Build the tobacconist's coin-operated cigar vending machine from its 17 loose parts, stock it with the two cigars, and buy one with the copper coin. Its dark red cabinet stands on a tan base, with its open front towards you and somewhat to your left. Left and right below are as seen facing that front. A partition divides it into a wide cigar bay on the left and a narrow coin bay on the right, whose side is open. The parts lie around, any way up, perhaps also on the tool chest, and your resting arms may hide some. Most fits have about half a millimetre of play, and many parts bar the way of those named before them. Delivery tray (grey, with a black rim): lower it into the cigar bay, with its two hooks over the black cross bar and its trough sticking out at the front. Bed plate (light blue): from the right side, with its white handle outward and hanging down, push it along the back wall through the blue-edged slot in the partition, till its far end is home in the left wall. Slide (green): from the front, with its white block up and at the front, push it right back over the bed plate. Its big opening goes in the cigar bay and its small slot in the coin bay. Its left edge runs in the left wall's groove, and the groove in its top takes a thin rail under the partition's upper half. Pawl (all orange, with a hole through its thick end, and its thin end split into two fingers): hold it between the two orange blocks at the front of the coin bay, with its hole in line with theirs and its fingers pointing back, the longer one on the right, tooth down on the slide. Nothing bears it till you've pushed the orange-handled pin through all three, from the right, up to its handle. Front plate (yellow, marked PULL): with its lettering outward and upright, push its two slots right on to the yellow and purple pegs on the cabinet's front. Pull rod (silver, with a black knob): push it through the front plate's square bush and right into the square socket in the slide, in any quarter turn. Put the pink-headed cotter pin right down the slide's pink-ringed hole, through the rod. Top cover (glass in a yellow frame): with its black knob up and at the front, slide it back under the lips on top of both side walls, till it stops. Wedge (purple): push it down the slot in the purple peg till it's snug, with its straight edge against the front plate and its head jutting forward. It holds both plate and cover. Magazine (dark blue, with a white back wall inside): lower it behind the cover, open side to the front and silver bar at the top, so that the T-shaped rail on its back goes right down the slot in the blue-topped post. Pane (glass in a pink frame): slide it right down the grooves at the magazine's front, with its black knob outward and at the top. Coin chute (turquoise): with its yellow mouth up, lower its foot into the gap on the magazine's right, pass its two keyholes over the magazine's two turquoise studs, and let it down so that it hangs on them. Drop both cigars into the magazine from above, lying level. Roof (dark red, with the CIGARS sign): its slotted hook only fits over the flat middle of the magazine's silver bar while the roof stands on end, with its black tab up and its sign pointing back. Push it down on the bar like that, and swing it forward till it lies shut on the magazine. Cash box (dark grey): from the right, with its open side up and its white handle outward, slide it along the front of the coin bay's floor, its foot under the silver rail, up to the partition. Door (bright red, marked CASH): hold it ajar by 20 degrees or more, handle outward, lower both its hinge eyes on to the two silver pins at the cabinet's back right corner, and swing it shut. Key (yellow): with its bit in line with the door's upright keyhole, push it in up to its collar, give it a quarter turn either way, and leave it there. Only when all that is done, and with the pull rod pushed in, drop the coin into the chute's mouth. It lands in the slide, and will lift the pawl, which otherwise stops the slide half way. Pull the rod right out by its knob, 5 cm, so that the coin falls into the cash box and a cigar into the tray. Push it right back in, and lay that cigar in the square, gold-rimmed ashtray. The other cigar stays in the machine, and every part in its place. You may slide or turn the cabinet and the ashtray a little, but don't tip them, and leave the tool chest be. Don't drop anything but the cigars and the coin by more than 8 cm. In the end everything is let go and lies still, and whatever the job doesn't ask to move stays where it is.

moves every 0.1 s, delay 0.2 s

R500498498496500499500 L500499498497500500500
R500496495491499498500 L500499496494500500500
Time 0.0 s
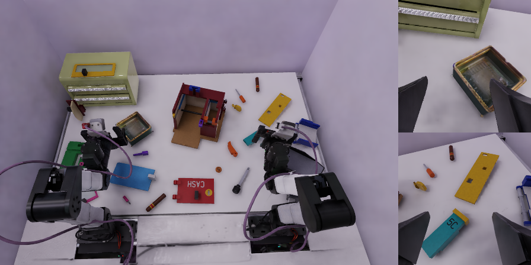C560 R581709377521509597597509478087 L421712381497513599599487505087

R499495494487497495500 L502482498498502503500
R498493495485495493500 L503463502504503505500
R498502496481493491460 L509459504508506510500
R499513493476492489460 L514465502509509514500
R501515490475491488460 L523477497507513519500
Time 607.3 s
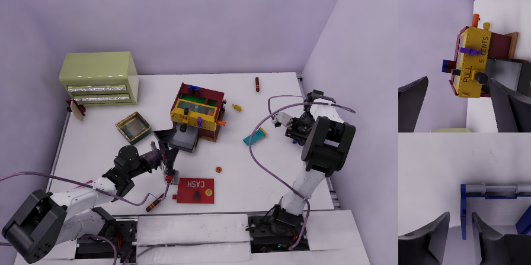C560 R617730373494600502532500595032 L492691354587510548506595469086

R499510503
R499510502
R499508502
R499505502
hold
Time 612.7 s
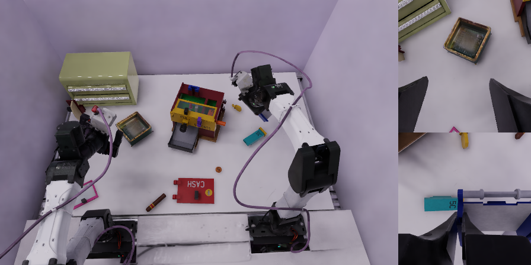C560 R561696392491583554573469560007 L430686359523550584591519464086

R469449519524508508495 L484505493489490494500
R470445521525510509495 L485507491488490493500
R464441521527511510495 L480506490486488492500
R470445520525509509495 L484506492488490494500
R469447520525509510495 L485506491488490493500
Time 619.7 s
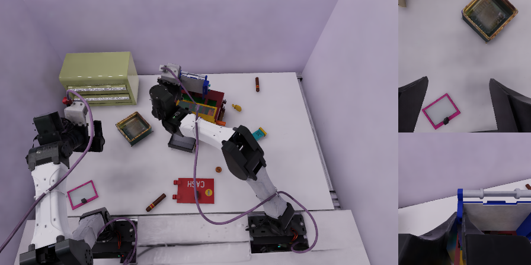C560 R490676414527500596596500473007 L416686355508567574600499491086

R501512504
R501513504
R501512504
R501511504
R501510504
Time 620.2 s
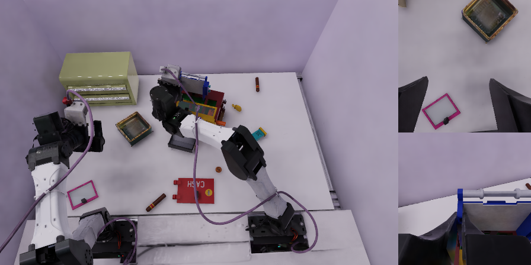C560 R490677414527500596596500473007 L416686355508567574600499491086

R500510504
R501510504
R500509504
R500509503
R498509502
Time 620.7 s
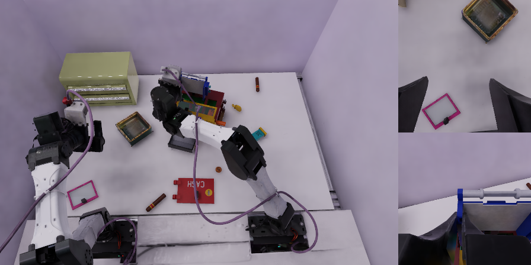C560 R491677414527500596596501473007 L416686355508567574600499491086

R498509502
R498508502
R498507502
R499504501
hold
R501496500
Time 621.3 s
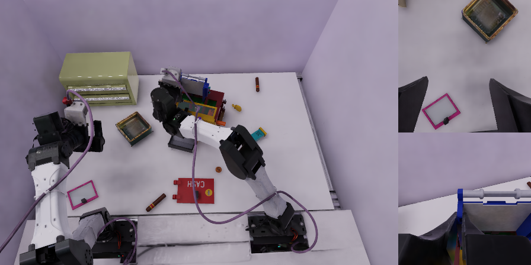C560 R490680415527500596596500473007 L416686355508567574600499491086

R501496500
R501496500
R501496500
R501496500
R501496500
R501496500
R501496500
R501497501
R501497501
R501498501
hold
R501499501
R501500501
R501501501
R501502501
R500503500
R499504499
R499506499
R499507499501500500495
R499508499
R499509499
R499508499
R499507500
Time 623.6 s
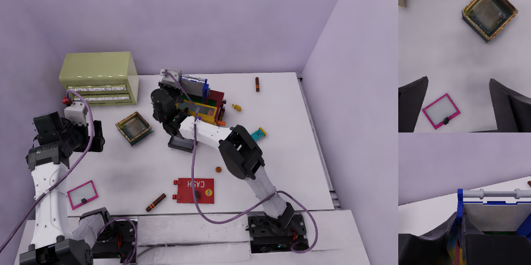C560 R490681415527500596596500473007 L416686355508567574600499491086

R499507500
R499506500
R499506500
R499506500
R499506500
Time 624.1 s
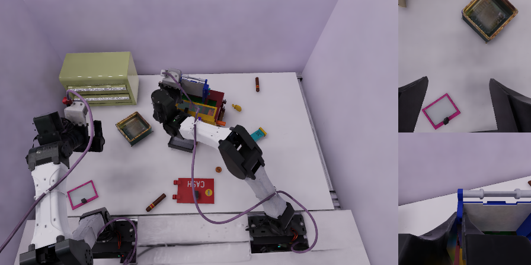C560 R490681414527500596596501473007 L416686355508567574600499491086

R499506500
R499506500
R499506500
R499506500
R499506500
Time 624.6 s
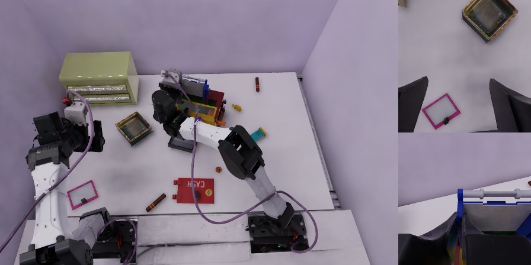C560 R491681414527499596596501473007 L416686355508567574600499491086

R499505500
R499506500
R499506500
R499507500
R499507500
R499507500
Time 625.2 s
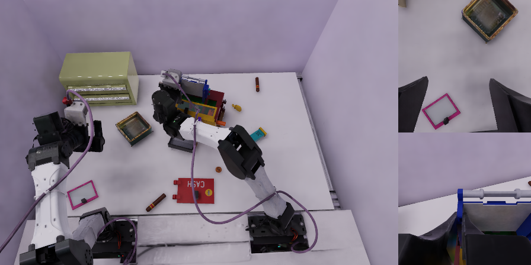C560 R491681414527499596596501473007 L416686355508567574600499491086

R499507500
R499507500
R499507500
R499506500
R499507500
R499506500
R499506500
R499506500
R499506500
R499506500
R499506500
R499506500
R499506500
R499506500
R499506500
R499506500
R499504500
R499503500
R499501500
R499499500
R499501500
R499502500
R501503502
R502503504
R502503505
R503502507
R502502506
R502502506
R501502504
R499502502
R499502500
R499502498
R498503497
R498503495
R498503495
R498503495
R499503497
R500503498
R501504499
R501504500
R501504501
R501505502
R501505502
R501504501
R501504501
R501505501
R501504501
R501505501
R501504502
R501505501
R501504501
R501504501
R501505501
R501505501
R501505501
R501504501
R501504501
R501503501
R501502501
R501501501
R501500501
R501501502
R501503502
R502503503
R502502504
R503502505
R503502507
R503502507
R503502506
R501502504
R500502502
R499502500
R499503498
R499503497
R498503495
R498503495
R498503495
R501503497
R504503499
R505503499
R506503500
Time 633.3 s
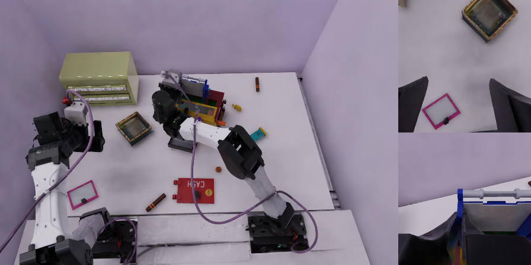C560 R490682414527498596596501473007 L416686355508567574600499491086

R506503500
R506503500
R504503500
R501503500
R499503500
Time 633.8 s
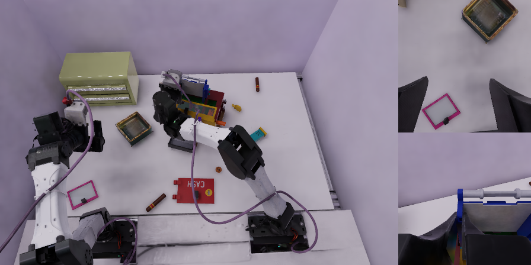C560 R491681414527498596596502473007 L416686355508567574600499491086

R498502501
R496503501
R494502502
R495502501
R495502501
R497499500
R500491500
R501491499
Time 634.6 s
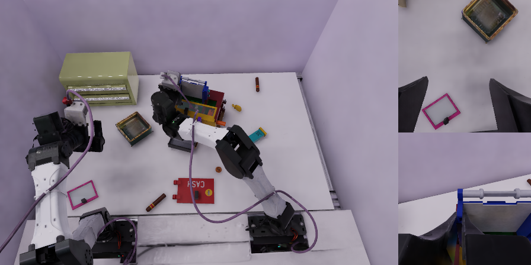C560 R490685415528500596596499472007 L416686355508567574600499491086

R502492499
R501489499
R502486499
R501484499
R501483499
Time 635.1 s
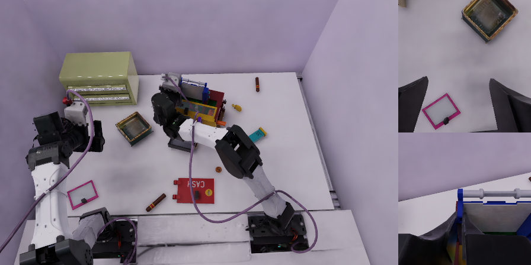C560 R490687415528500596596499472007 L416686355508567574600499491086

R501483499
R501482499
R502482499
R501483499
R501483499
R501483499
R501484499
R501484499
R501484499
R501484499
R501485499
R501485499
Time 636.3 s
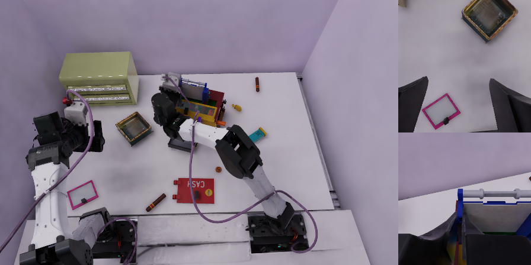C560 R490687415527501596596499473007 L416686355508567574600499491086

R501485499
R501486499
R501486499503501501494
R501487499503501501494
R501491499502502502494
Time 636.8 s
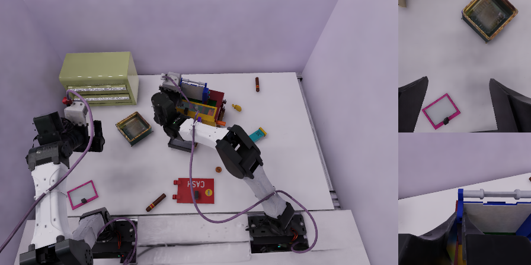C560 R490686415526501597596498474007 L416686355508567574600499491086

R501499500502502502494
R502503501501503503494
R501503501501503503494
R501503501501502503494
R500504501501502503494
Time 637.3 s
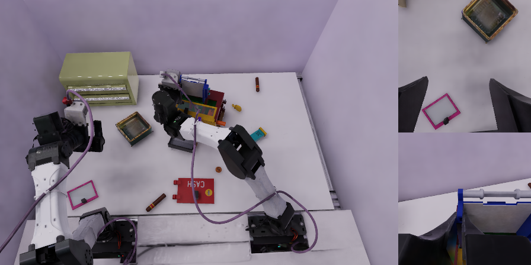C560 R490683415525499597597497475007 L416686355508567574600499491086

R500512500
R499514500
R499514501
R498511501
R499508500
R499505500
